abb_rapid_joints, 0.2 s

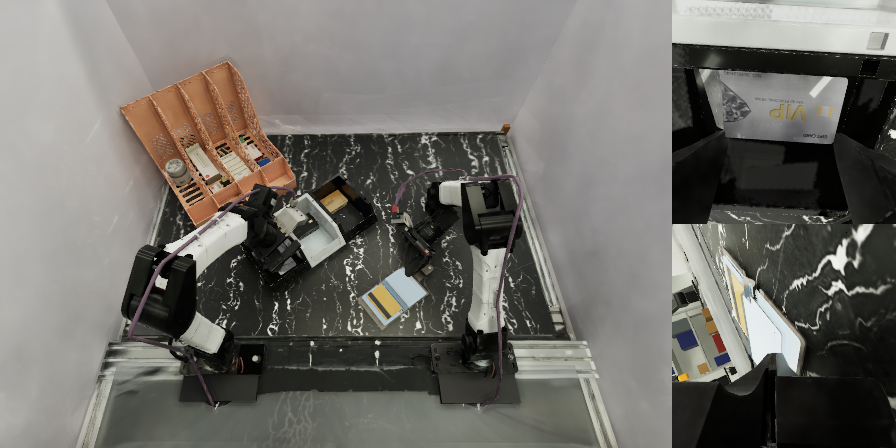R joints 6 130 77 -75 -49 -48, 229 -168 22, -48 70 -53, 34 -41 -85, 0. L joints -20 87 53 -40 7 29, 264 207 55, 22 -20 -96, -75 -67 -3, 85. Camera -182 10 962, 51 1 -86, 0 -100 -2
T_ROB_R: MoveAbsJ [6.1,129.6,77.5,-75.2,-48.9,-47.9], vmax, fine, tool0;
T_ROB_R: g_MoveTo 0.0;
T_ROB_L: MoveAbsJ [-19.6,87.4,53.4,-40.5,6.5,28.8], vmax, fine, tool0;
T_ROB_L: g_MoveTo 84.7;

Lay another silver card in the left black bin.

T_ROB_L: MoveAbsJ [-19.4,89.6,52.4,-38.6,8.4,30.1], vmax, fine, tool0;
T_ROB_L: g_MoveTo 79.9;
